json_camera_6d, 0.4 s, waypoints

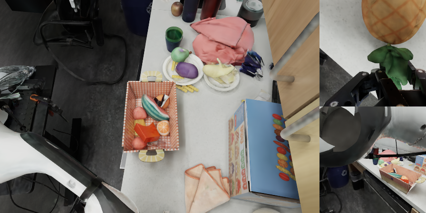R -65 426 554, 8 44 89, 65 65 -38, 35. Camera 749, 2 -46 -89
{"arm": {"position": [-0.065, 0.426, 0.554], "rotation": [0.753, -0.613, 0.241, 0.654, 0.653, -0.381], "gripper": 0.035}}

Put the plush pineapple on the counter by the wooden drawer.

{"arm": {"position": [-0.059, 0.436, 0.559], "rotation": [0.768, -0.603, 0.215, 0.632, 0.664, -0.398], "gripper": 0.064}}
